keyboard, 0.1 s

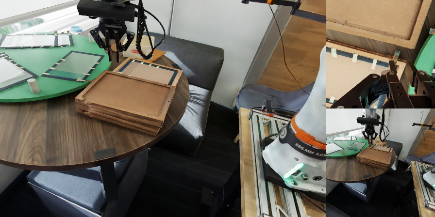R -130 287 578, 0 100 -2, -100 1 1, 22. Camera 391, 8 65 76, 99 -12 0

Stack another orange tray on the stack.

> d9 s5 q8
